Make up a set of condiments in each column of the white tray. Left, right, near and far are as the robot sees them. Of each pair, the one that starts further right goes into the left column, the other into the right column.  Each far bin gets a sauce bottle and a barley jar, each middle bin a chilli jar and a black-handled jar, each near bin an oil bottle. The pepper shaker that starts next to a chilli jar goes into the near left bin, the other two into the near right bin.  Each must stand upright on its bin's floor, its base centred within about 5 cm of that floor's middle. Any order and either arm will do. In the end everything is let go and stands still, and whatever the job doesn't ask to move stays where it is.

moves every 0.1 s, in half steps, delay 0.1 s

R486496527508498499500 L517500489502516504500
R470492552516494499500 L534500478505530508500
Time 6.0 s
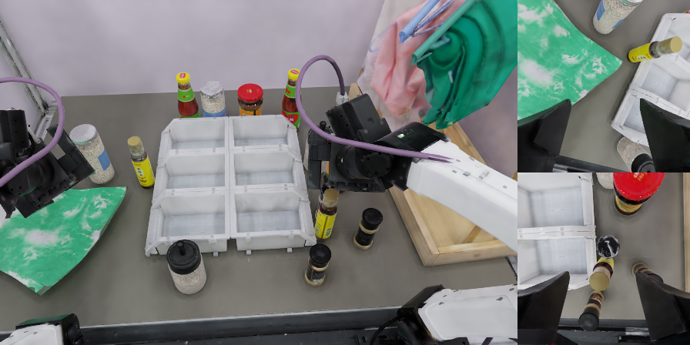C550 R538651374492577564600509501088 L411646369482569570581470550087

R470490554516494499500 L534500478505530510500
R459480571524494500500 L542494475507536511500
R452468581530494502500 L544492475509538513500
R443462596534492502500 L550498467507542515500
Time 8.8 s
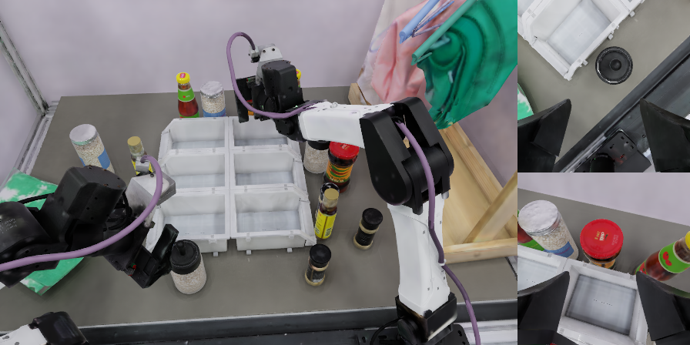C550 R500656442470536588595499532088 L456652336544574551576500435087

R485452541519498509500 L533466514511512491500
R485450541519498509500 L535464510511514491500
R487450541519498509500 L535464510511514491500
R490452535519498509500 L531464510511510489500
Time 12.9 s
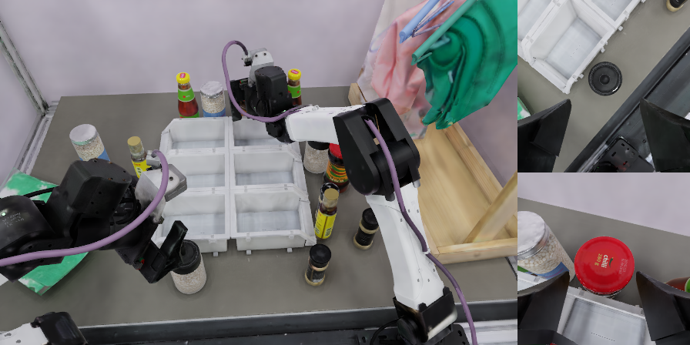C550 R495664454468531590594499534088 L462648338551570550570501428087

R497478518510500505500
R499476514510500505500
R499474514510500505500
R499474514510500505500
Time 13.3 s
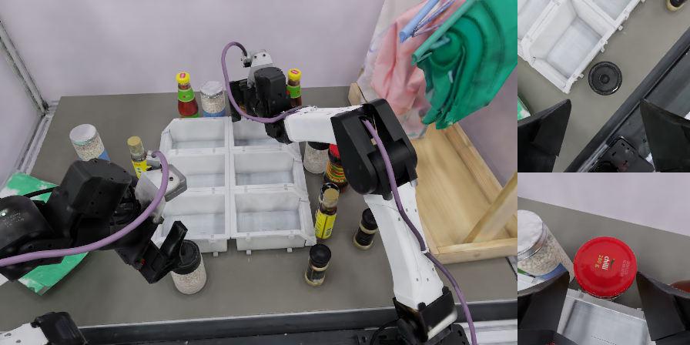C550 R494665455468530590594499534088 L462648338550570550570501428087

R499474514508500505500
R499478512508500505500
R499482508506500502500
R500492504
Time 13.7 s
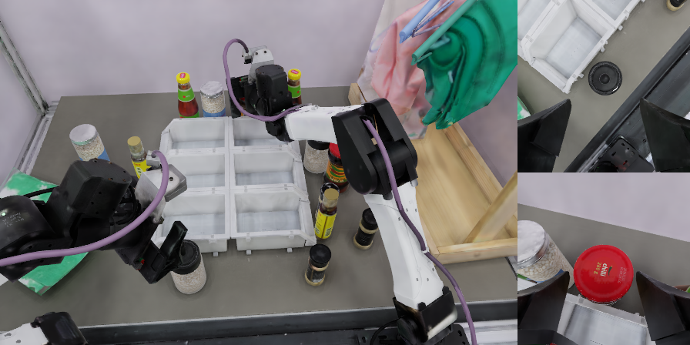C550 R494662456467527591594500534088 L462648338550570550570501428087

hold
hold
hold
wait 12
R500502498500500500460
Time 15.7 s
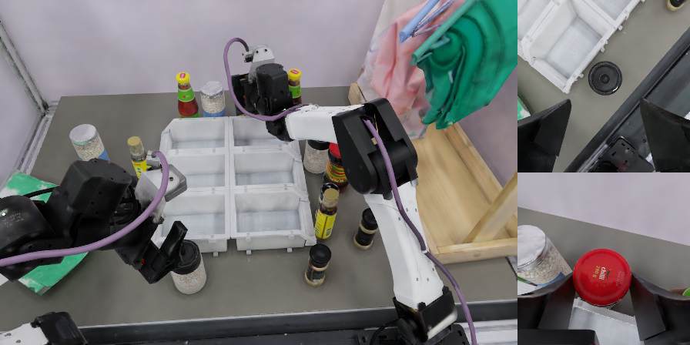C550 R494661457467526591594500534067 L462648338550570550570501428087

R500502498498500500460
R496472506506500504490
R493442512513502509490
R491412517521502513490
R488382523529502516490
R492368532527500516490
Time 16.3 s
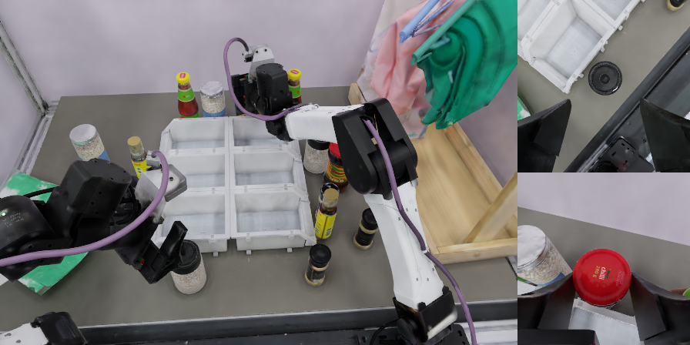C550 R494661457467526591594499534067 L462648338550570550570501428087

R491356538525500514490
R494358536527500516490
R496336534527500514490
R500344528529500516490
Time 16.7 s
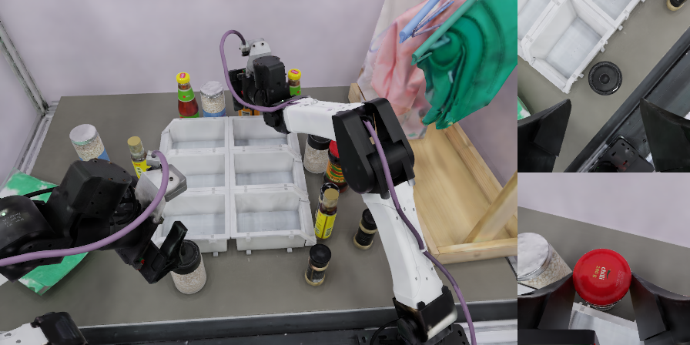C550 R493660459467529590594499535067 L462648338550570550570501428087

R500352524529502516490
R504338526529502516490
R502348522529502514490
R500344524531502516490
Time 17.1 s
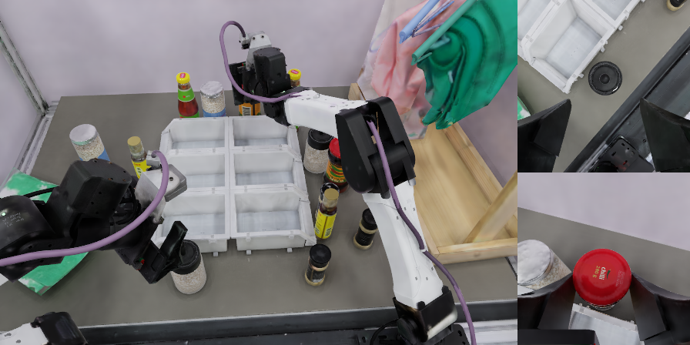C550 R493657460467532589594499535067 L462648338550570550570501428087

R498352524535502518490
R506324528531500516490
R504328526531500516490
R504328528535500518490
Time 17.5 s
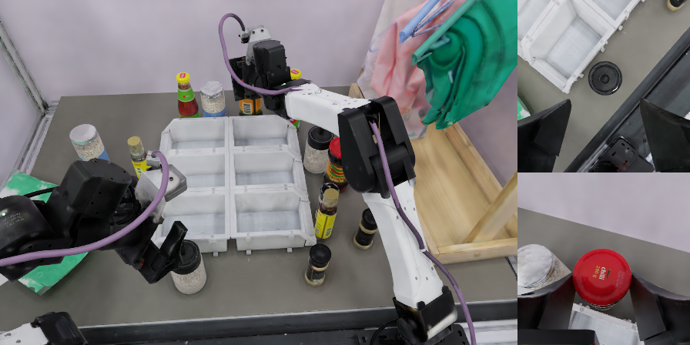C550 R493653460467534588593499536067 L462648338550570550570501428087

R502344522537502519490
R508328525531502514490
R504328522531502514490
R502328522535500516490
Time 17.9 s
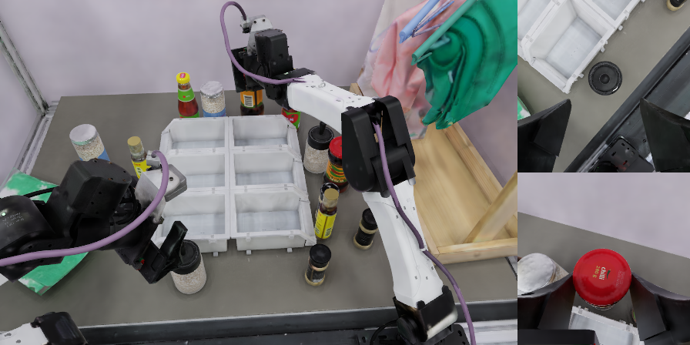C550 R494649462467535588593499536067 L462648338550570550570501428087

R505344518537502519490
R514326505531500516490
R514326505531502516490
R512324507533502516490
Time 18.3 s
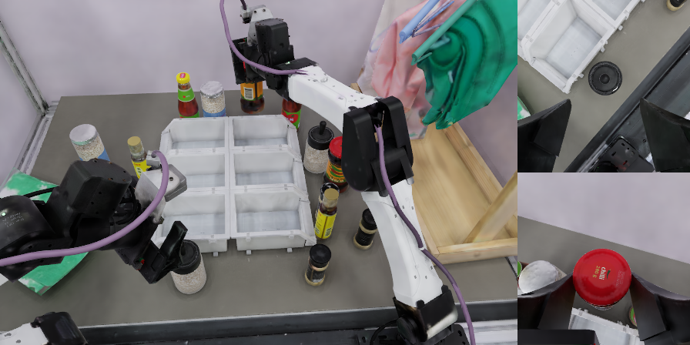C550 R495644463467535587593499536067 L462648338550570550570501428087

R507332511537502519490
R505346508537502519490
R505352508535502516490
R505350508537502519490
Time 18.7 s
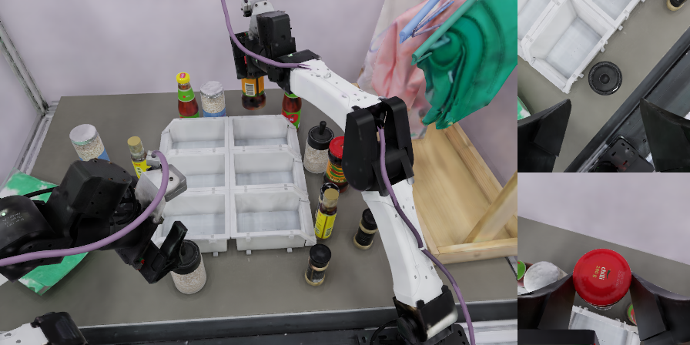C550 R495641463467536587593499536067 L462648338550570550570501428087

R503352508537502519490
R514318501533500516490
R512328499531500516490
R510348497527500514490
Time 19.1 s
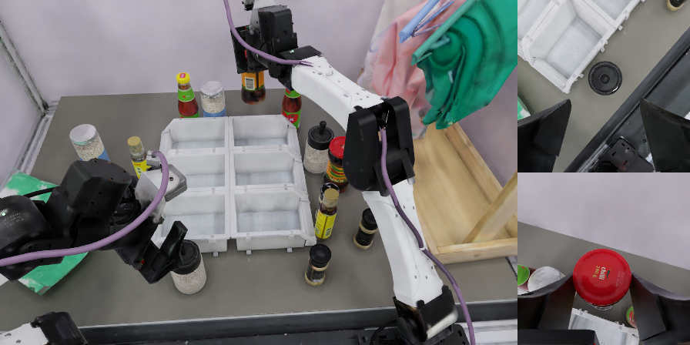C550 R495634464466531589593499536067 L462648338550570550570501428087

R514386471519500509490
R516428449510500505490
R515460429502500502490
R518474419500500500490
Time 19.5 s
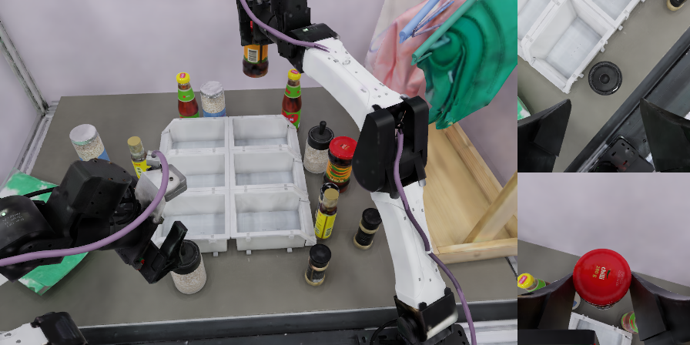C550 R499616460465522591593500536067 L462648338550570550570501428087

R514478419
R508480416504500502490
R502484416506500504490
R500488418506500504490
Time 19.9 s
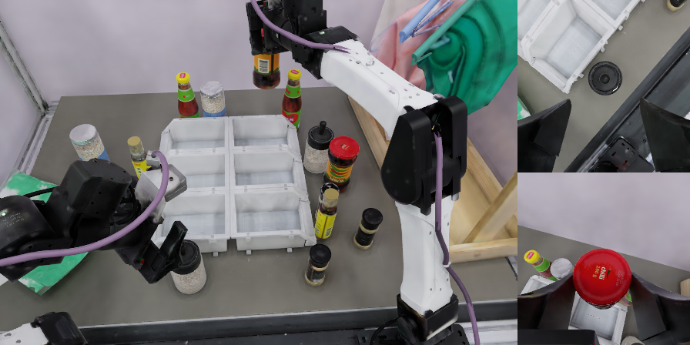C550 R504614447466527590593499536067 L462648338550570550570501428087

R502496418508500505490
R505502420506500504490
R507512422506502504490
R507518424506502504490
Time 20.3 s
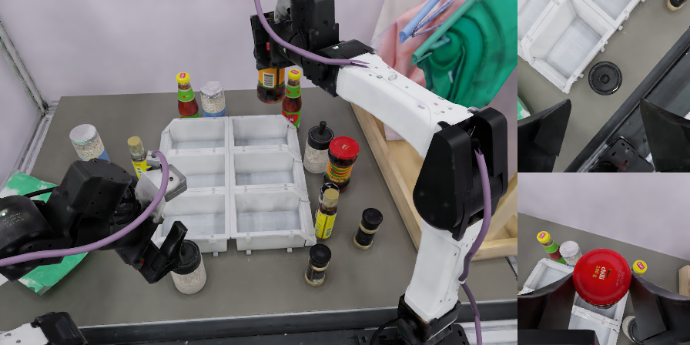C550 R507613432464528589593499538067 L462648338550570550570501428087

R505528426506502506490
R503536428504502506490
R502540436504502506490
R500540446504502506490
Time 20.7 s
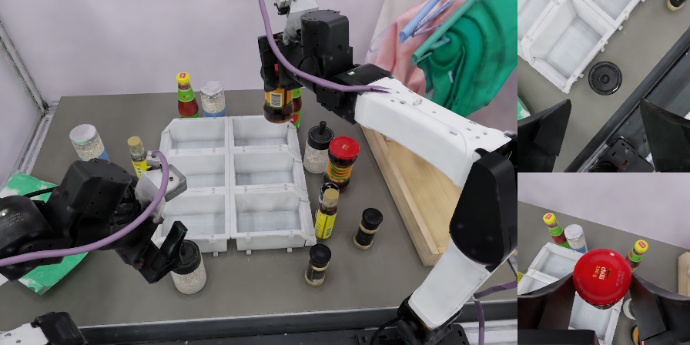C550 R510616419463528589592498539067 L462648338550570550570501428087

R497536458504502506490
R494528478504504506490
R491528483504504506490
R491528487504504506490
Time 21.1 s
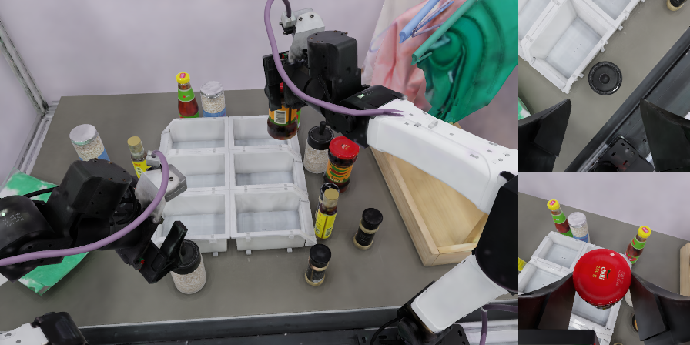C550 R511618411462528588592498540067 L462648338550570550570501428087

R493534485502504506490
R491534485
R491530487502502504490
R491530489502502504490
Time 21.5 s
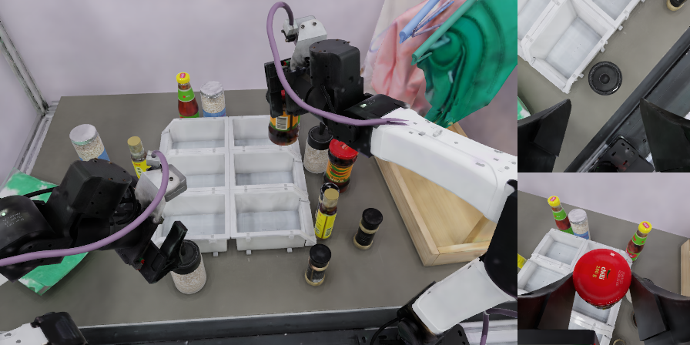C550 R512620408463528589592498540067 L462648338550570550570501428087

R491530487
R491530487
R488528493
R488526499
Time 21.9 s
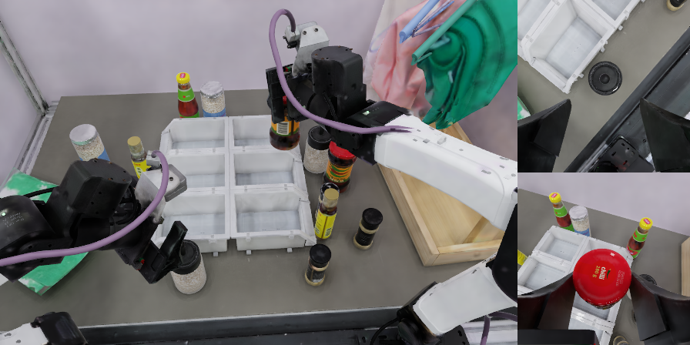C550 R513621405462527588592498540067 L462648338550570550570501428087

R488524503502504504490
R488526505502504504490
R488526503
R488528503
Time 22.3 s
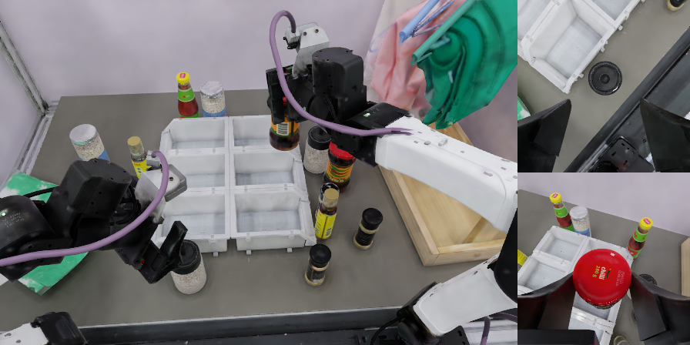C550 R513621405462527589592498540067 L462648338550570550570501428087

R488524503
R492514505
R495504508
R495504508
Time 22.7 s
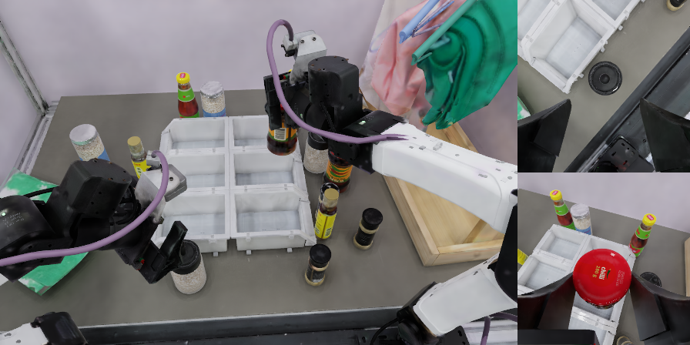C550 R512623405463526589592499539067 L462648338550570550570501428087

R498508506
R498516504
R498518502
R498512500
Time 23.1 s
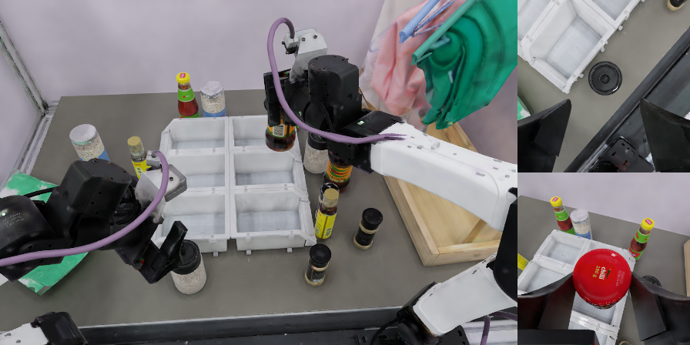C550 R511623406463524590592500538067 L462648338550570550570501428087

R500508498
R500504498
hold
R500530496 L506514504
R500556494 L509526509
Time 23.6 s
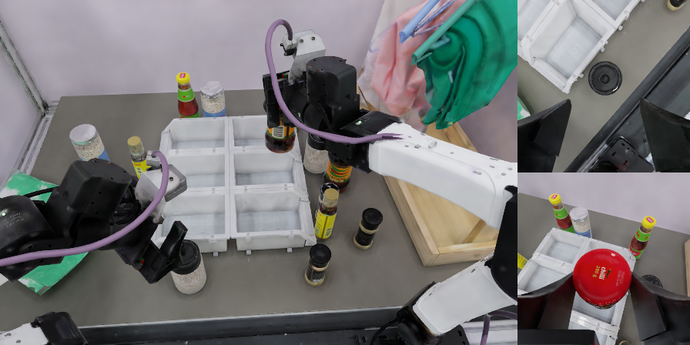C550 R511624406463525590592499538067 L462648338550570550570501428087

R500580494 L513540513
R498582498 L515554515
R494570506 L515560513
R489558511508500507490 L517556515
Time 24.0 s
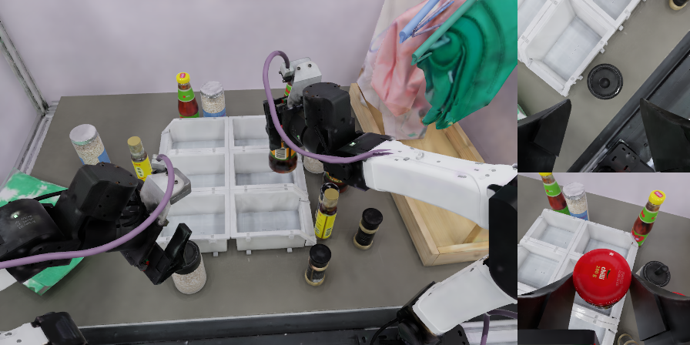C550 R512639404464531588592498538067 L463652339550571550570501428087

R489552513509500509490 L519552517
R491546513509500509490 L519548517
R491526513509500509490 L515538513
R495518516509500509490 L513532511
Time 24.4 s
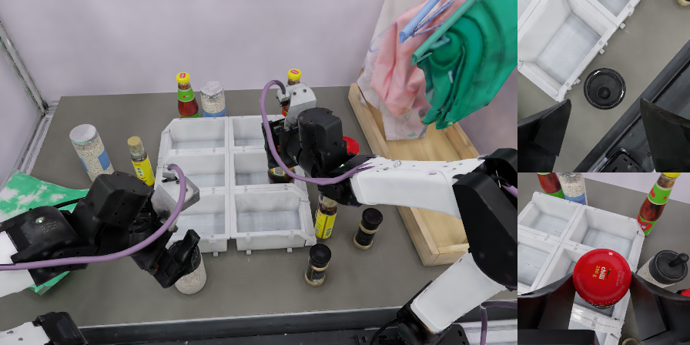C550 R512652404464532588592498538067 L465659340550571549570501428087

R497512518509500509490 L511530509
R499512516509500509490 L510532507
R501516514508500507490 L506532506
R501510510506498506490 L504528504
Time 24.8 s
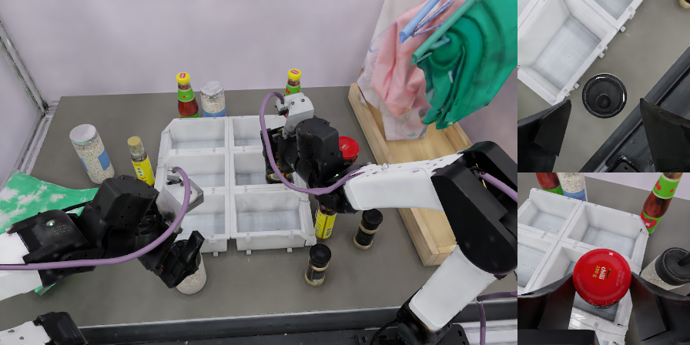C550 R511657405464529589592498538067 L466661342550570550570501428087

R503506512506498506490 L504526504
R505502512506500506490 L504526502
R507502513506500504490 L504528502
R507508511504500504490 L502528502
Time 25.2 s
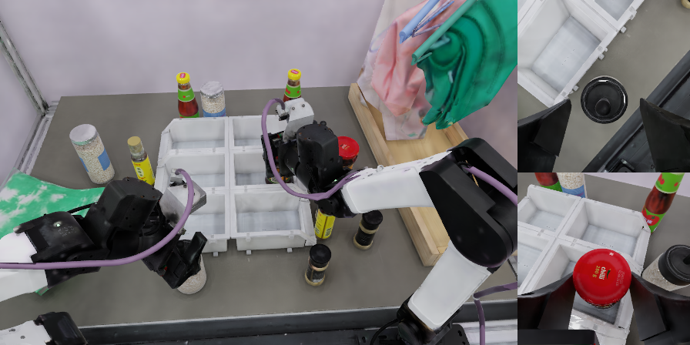C550 R511660405463528589592499538067 L467663342550570550570501428087

R509510511 L502530502
R509510511 L502528500
R507504509 L500524500
R506504504 L500520500
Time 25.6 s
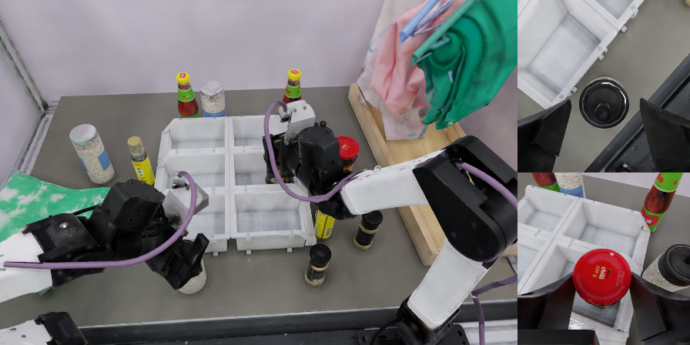C550 R512661406463527589592500538067 L467665343550571550570501428087

R504504502 L498518500
R504504502 L498518498
R504504502 L498518498
R504504502 L498516498
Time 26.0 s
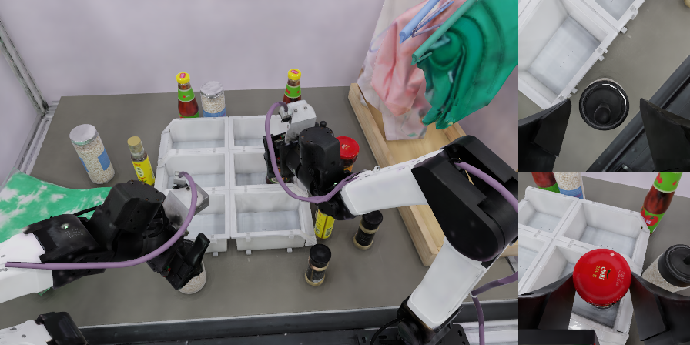C550 R512661407463526589592500538067 L468666343550570550570501428087

R504504502 L498510498
R502504500
R502504500
R502504500
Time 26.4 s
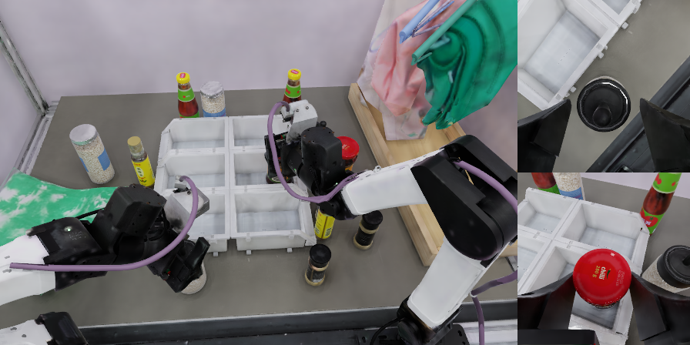C550 R512661407463526589592500538067 L467668343550571549570501428087

R500504500
R500504500
R500504498
hold
hold
R500504498
R502504498
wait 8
R500504500500500498520 L500500500500498500460
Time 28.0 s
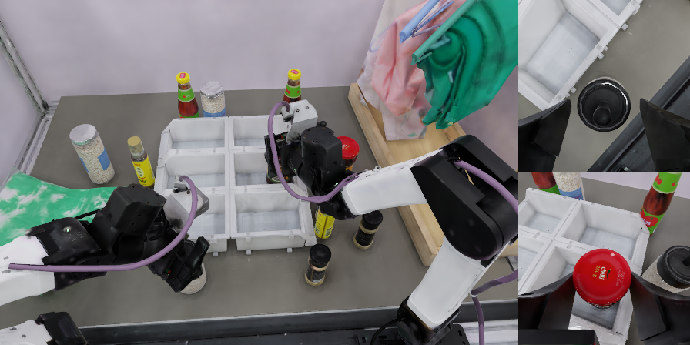C550 R512661407463526589592500539067 L467668343550571550570501428087

R500504500500500498520 L500500500500498500460
R500504500500500498520 L500500500500498500460
R504516494494500496500 L500500500500498500460
R507526492490500493500 L500500500500498500460
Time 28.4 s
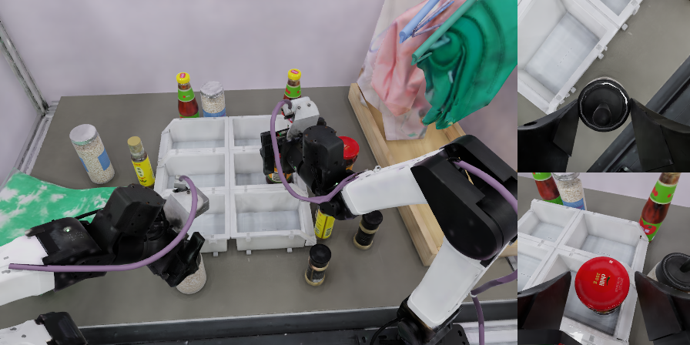C550 R512658408462521590592502538084 L467668343550571550570501428062

R507528492491500491500 L500500500500498500460
R505528492491500491500
R516520469485498489500
R526510446481498489500
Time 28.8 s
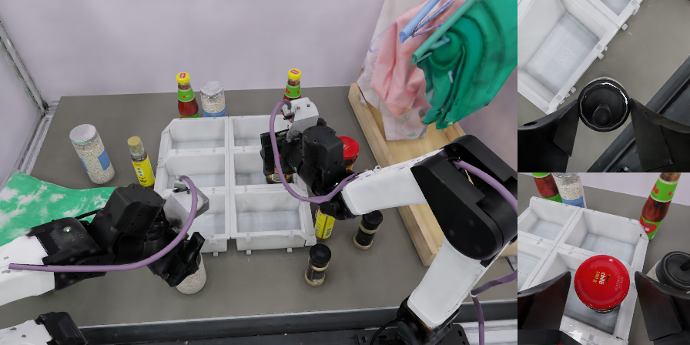C550 R512659408462523590592501539085 L467668343550571550570501428062

R533492424479496489500
R536474416483494491500
R528468416481490491500 L507486509502500494490
R524480411477488488500 L513472515507500490490
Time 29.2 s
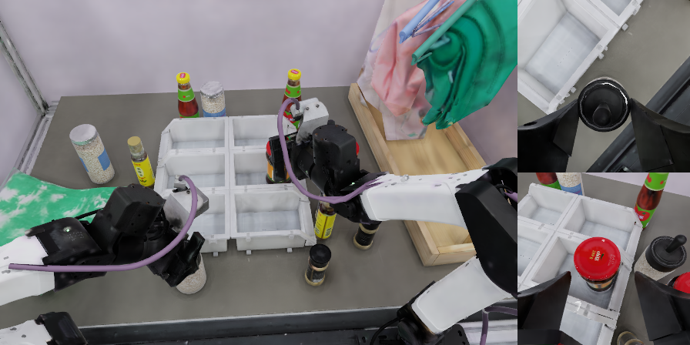C550 R517654399463529588592499539085 L467668343550571550570501428062

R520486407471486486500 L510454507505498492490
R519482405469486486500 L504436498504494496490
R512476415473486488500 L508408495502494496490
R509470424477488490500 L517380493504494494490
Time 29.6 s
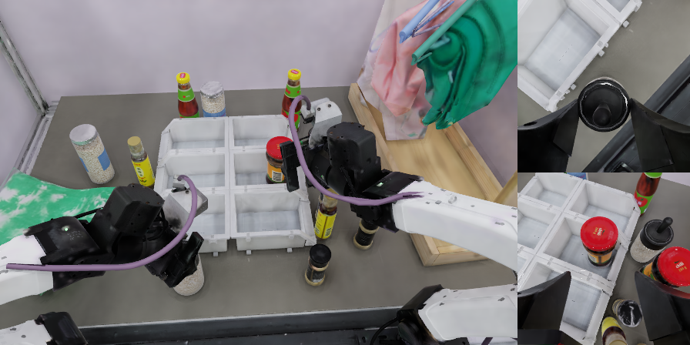C550 R522649387461539584590497543085 L466667341548573549571501429062

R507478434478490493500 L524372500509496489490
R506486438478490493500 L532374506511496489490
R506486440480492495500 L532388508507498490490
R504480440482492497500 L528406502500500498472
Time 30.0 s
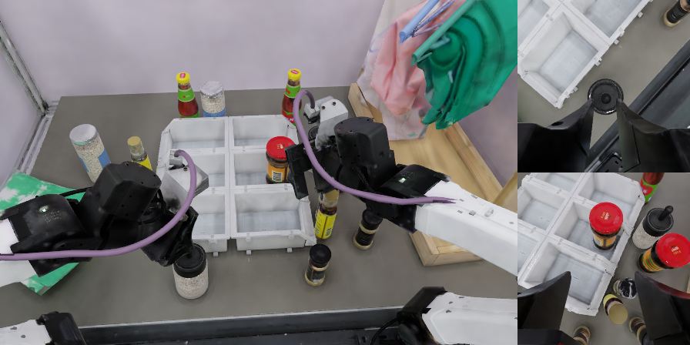C550 R524645378460547579588497547085 L471649341551568553571500430024

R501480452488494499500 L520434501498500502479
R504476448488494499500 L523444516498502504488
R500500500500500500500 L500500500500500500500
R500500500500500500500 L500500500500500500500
